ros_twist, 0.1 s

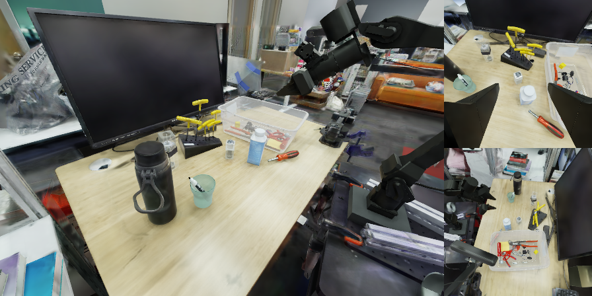R 367 9 320, 77 3 -64, 5 -100 2, 67. Camera 231 575 463, 43 -71 -55, -84 -55 5

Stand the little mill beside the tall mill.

twist: {linear: {x: 0.142, y: -0.003, z: -0.159}, angular: {x: -0.16, y: 0.41, z: 0.25}}
gripper: {position: 0.064}
